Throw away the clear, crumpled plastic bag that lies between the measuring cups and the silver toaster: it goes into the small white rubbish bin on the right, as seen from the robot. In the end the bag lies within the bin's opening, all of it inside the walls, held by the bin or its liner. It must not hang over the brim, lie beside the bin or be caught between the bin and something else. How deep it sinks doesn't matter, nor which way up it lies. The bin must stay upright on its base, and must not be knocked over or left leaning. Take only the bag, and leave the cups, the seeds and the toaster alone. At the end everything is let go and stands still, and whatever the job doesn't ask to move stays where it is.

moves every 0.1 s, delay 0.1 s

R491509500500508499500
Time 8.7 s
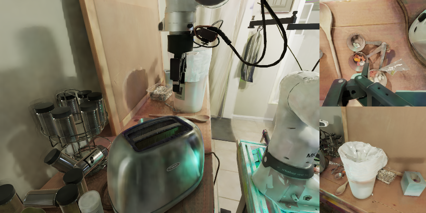C525 R515546376503600501470502405088e627464336

R482518499500516499500
R473527499500523498500
R467532499499526498500
R465533500499528497500
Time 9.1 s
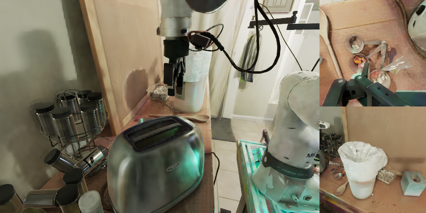C525 R512550375504600501457503410088e622463337

R463532501499528497500
R462529502499529498500
R461528501499529498500
R462528501499529498500
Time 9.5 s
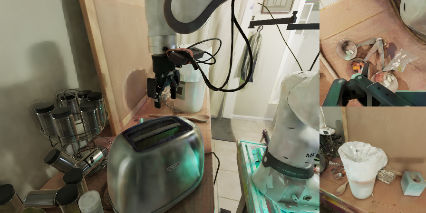C525 R504561375507600500435504424088e610460339

R462528501499529498500
R471520501499521499500
R474519501499519499500
R477517501499518499500
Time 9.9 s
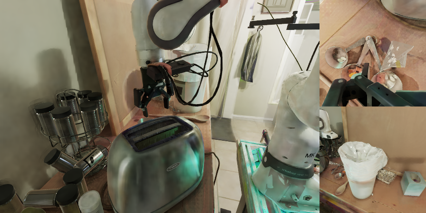C525 R496569375508600498419506442088e598460343

R478516500499518499500
R482512500499514500500
R485511500499512500500
R488510500499511500500
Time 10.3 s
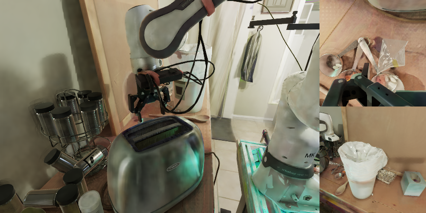C525 R492575375509600497411507454088e592460346

R489509500499511500500
R490508500499510500500
R490508499499509500500
R490508499499509500500
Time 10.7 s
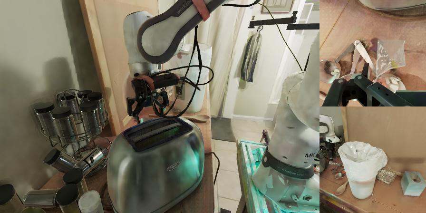C525 R491578375510599496408508462088e589460347

R491508499499509500500
R491505500499507501500
R492502500499505501500
R493500500499504501500
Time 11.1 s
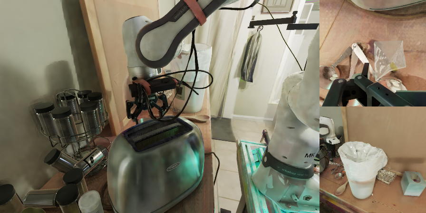C525 R490581375510599495406508467088e587461348

R494498500499503501500
R494498500499503501500
R494498500499503501500
R495498500
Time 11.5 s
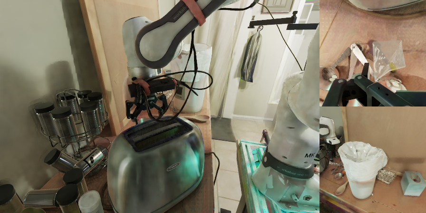C525 R489581375509599495405507469088e586461348

R496499500
R498500500
hold
hold
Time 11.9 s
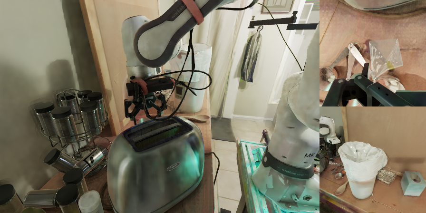C525 R488580375509599494405507470088e586461348

hold
hold
hold
R503511500500500499482
R505522501499500499482
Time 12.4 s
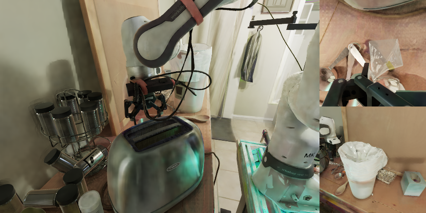C525 R488581375509599494405507471087e585461348

R506532500499500499484
R507536500500500500495
R507533500
R507527500
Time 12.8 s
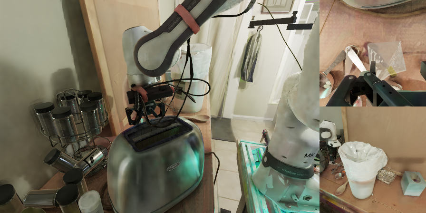C525 R488588375510599493405507471069e582462350

R507521500
R507516500
R507513500
R506510501
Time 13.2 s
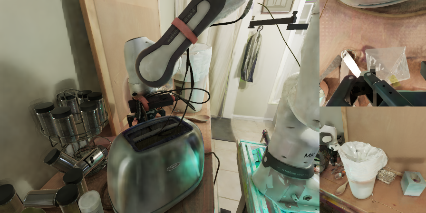C525 R489594374510599493405507471069e579463351

R506509501
R506510501
R506510501
R506509501
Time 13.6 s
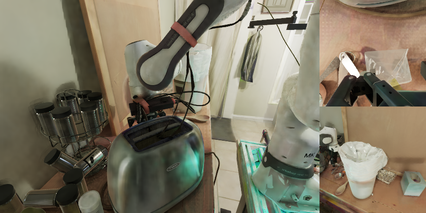C525 R489596374509599493404507471069e578463352

R506507501
R506505501501499500460
R506503501501499500460
R506503501501499500460
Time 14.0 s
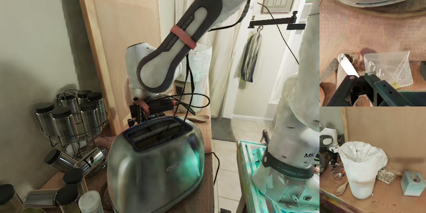C525 R489598374509599492404507471062e577463352

R506502501501499500460
R506502501501499500460
R506502501501499500462
R506502501501499500462
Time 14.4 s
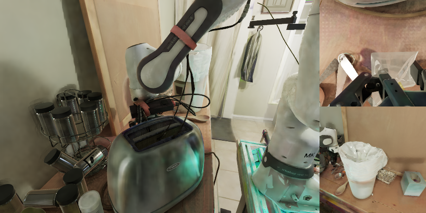C525 R489598374509599492404507471038e577463352

R506501501501499500462
R505501501
R505501501
R504501501
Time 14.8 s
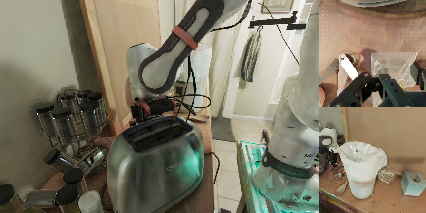C525 R490598374509599493405506471038e577463352

R503501501
hold
hold
hold
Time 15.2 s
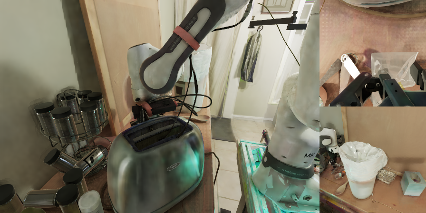C525 R491598374509599494405507471038e578463352

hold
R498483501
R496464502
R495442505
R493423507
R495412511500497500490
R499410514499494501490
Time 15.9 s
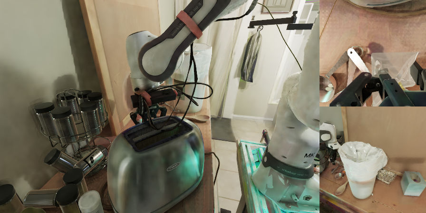C525 R491587376510599494405508471038e584461349

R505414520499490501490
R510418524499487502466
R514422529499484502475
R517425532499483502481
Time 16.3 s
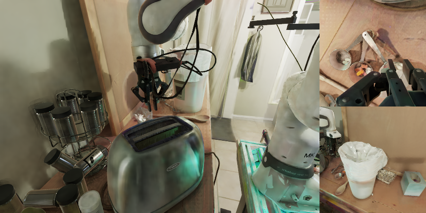C525 R493564382508600496407506463014e595460345

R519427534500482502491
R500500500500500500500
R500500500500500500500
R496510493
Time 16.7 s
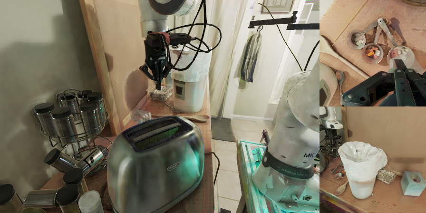C525 R498551390506600497412504453000e602460343

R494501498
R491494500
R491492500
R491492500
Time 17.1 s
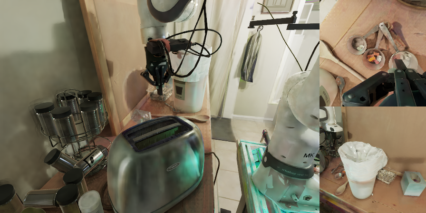C525 R499554389508600497412506454000e601460343

R479497508501492503540
R469502514501485505540
R472503513500486504540
R470508515500485503540
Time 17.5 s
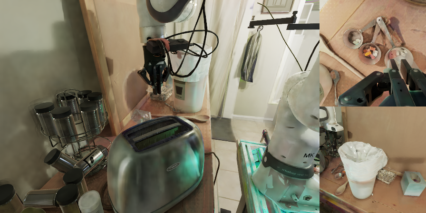C525 R496554391505600498415503448017e600460344

R470508517500485502540
R470508517500484502540
R475505514500487502540
R478504513500489502536
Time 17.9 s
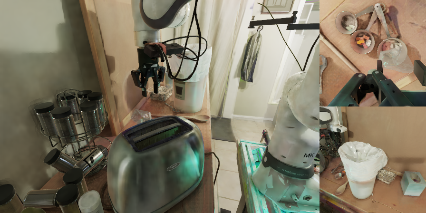C525 R489557394502600500423501436056e595460346

R480503511500490502527
R482501510500491501517
R483501509500492501507
R484501508500493501500
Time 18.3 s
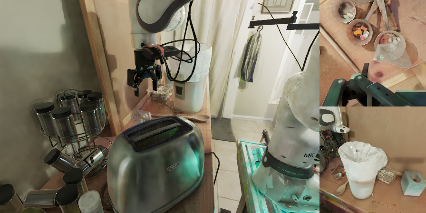C525 R485558397500600500429500430088e591460348

R484501508500493501500
R484502508499493501500
R486501507499494501500
R488500506499496501500
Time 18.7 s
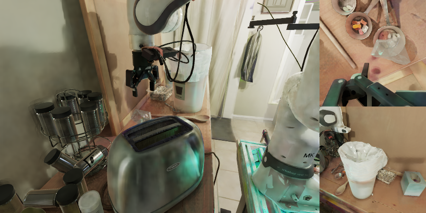C525 R483559398499600500433500426088e589460350

R490499504499497501500
R491498502
R492498501
R492498501
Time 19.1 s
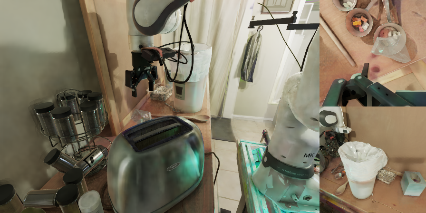C525 R482560399499600500434500425088e588461350

R493498501
R495499500
R497500499
R499500498
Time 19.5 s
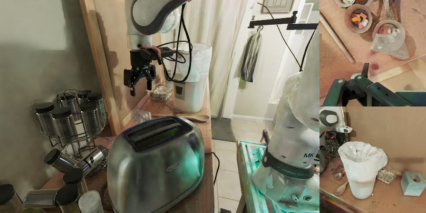C525 R480559400498600500435499424088e587461351

R500500498
R501499498
R502499499
R502499499
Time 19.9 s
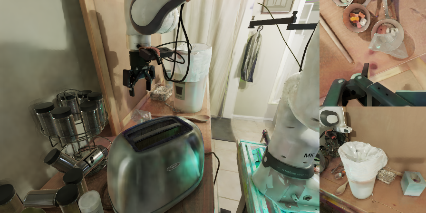C525 R480559400498600499435498424088e587461351

R503499499
R503499499
R503499499
R503499499
R502499499
R502499499
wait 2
R503500498500507502500
R504502496500515504500
R507505495500521505500
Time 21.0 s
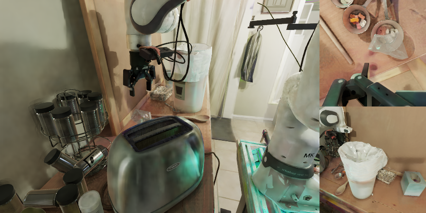C525 R480559400498600499434498425088e587461351

R508507494501525507500
R508509494501526508500
R509510494501527508500
R509510494501528509500
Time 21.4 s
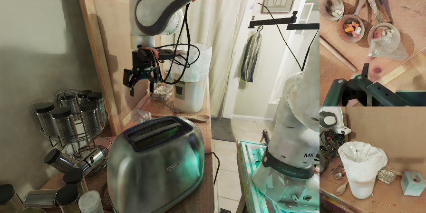C525 R481560398494600499419494441088e590460349

R509509494501528509500
R509509494501528509500
R509509494501527508500
R509509494502527508500
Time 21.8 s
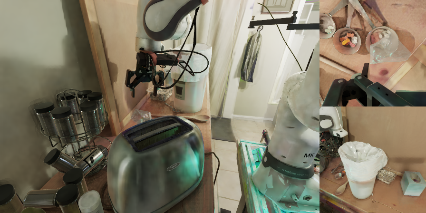C525 R483562396487599500408488464088e595460347

R509510494502528509500
R509510495502528509500
R510510495501528509500
R510510496501527508500
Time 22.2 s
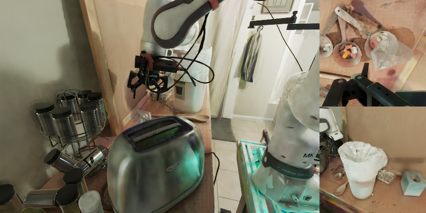C525 R485564394482598504402482488088e599460344

R509510497501527508500
R508510497502527508500
R508510498502527508500
R508511499502527508500
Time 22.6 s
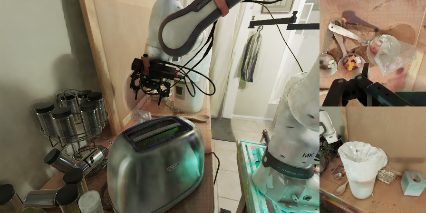C525 R486566393477597508404476514088e601460341

R508511501503527508500
R507511502503527508500
R506511503503527508500
R505509503503520506500
